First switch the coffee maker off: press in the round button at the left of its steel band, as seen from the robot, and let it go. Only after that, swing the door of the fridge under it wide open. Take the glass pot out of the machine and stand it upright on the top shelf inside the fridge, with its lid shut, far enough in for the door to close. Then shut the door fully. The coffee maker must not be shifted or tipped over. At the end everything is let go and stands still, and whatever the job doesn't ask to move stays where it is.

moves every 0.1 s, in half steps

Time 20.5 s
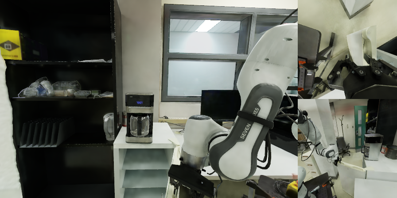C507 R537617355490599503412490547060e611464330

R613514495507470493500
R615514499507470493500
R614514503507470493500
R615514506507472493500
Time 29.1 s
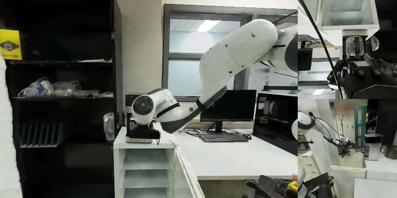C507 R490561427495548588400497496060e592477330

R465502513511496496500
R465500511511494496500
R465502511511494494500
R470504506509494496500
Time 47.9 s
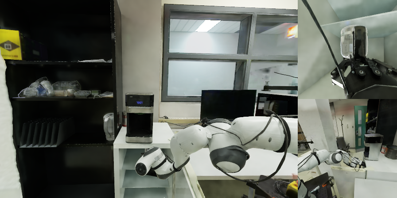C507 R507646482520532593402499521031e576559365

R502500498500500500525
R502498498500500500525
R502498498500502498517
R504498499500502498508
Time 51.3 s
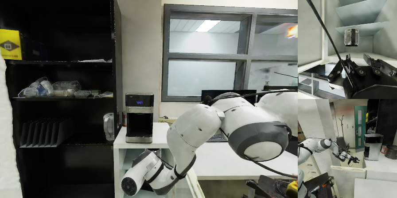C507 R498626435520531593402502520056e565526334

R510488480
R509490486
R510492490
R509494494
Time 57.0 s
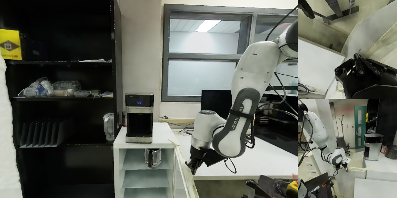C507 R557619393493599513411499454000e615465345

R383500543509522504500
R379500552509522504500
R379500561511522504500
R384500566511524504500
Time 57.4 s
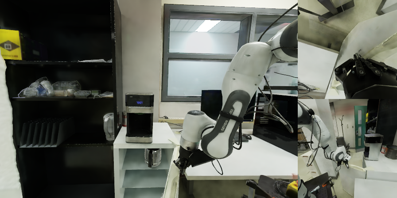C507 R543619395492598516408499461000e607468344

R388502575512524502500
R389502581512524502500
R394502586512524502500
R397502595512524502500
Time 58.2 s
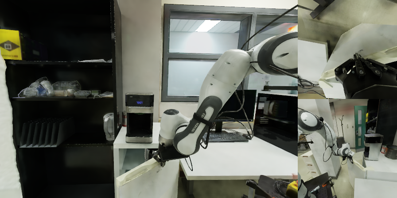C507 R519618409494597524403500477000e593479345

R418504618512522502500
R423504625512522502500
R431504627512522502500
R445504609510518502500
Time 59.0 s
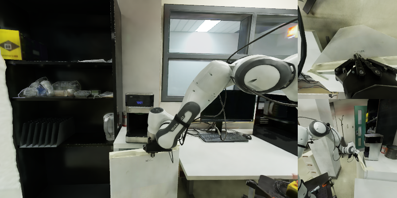C507 R506619430497595531401500490000e584490350

R474506566506510501500
R480504559504510501500
R481502551504508501500
R482502547504508501500
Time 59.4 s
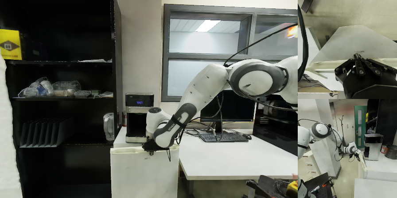C507 R505619434498595532400500492000e582493352

R484502546504508503500
R484502548504508503500
R486502548502508502500
R487502544502506500500
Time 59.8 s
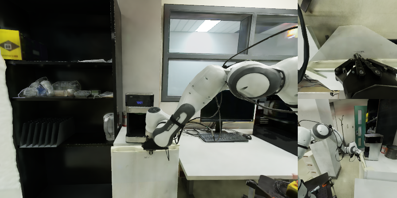C507 R504619437498594533400500493000e582494353

R488502538502506500500
R487504532
R488504526
R489504524
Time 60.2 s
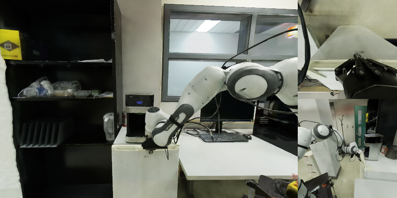C507 R504619438498594533400500494000e581495354

R491502525
R491502523
R494502517
R497500516
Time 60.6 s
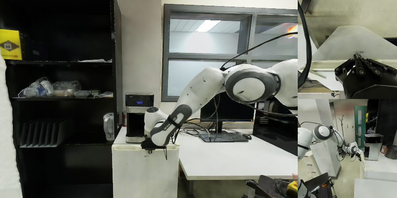C507 R503619439499595532400500496000e580497354

R499498514
R501496515
R501496515
R501496515
R501496515
R501496515
R501496515
R501496515
R501496515
R502484488504498501518
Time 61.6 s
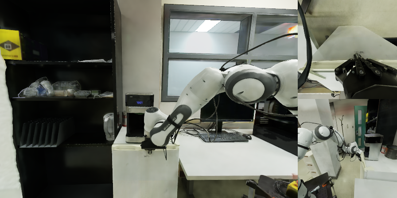C507 R502620439499595532400500497001e580497354

R502470460504498501518
R502470460504498501516
R506450442502500502529
R515434426500500502523
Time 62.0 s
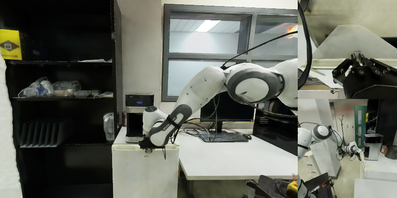C507 R500616437498594535400500495025e580495351

R522406425498500502540
R527384428496500499534
R532370433496502499540
R535366438496502497539
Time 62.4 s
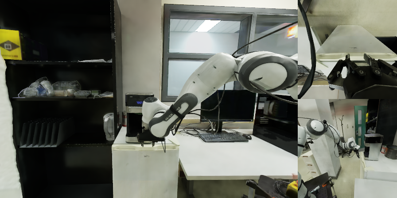C507 R499601433497593535400499495064e585487346

R538406447496502497529
R536448452496502497519
R533484460496500497510
R532504466
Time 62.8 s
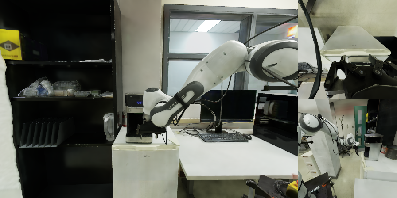C507 R500591430497594534400499496088e590481344

R527506469
R523502470
R518498471
R515498477
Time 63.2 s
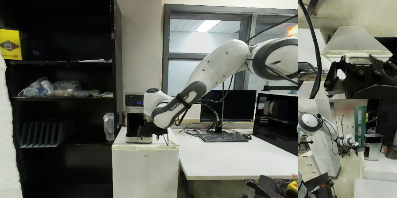C507 R502591428498594534400500495088e591480344

R511500484
R507502493
hold
R495504503
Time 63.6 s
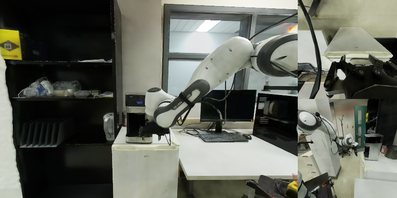C507 R504591426499594533400500495088e593478343

R493504505
R493502505
R494502507
R496504507
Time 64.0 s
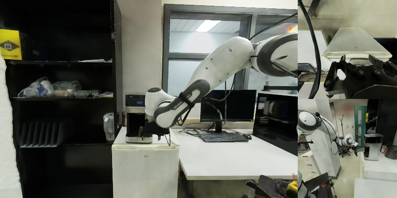C507 R504591426498594534400500495088e593478343

R496504507
R497504505
R497502504
R495502503
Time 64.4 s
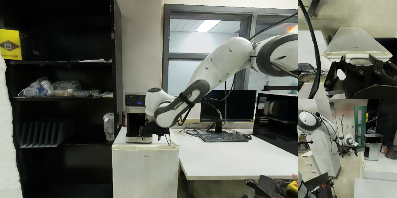C507 R504591426498594533400499495088e593478344

R495502503
R495502503
R495502503
R495500503
R497498504
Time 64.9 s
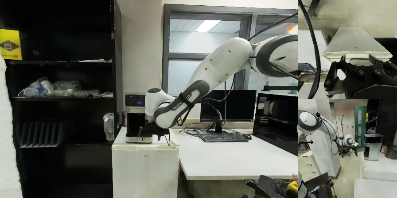C507 R503592426498594534400500495088e592478344

R497498504
hold
hold
hold
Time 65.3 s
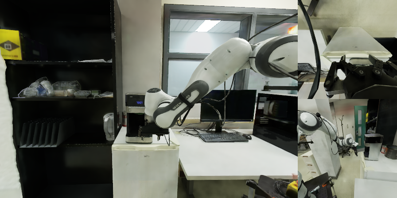C507 R503591427498594534400499495088e592479344

hold
hold
hold
hold
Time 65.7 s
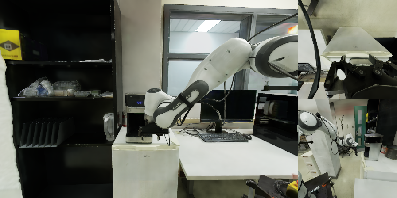C507 R503591427498594534400499495088e592479344

done
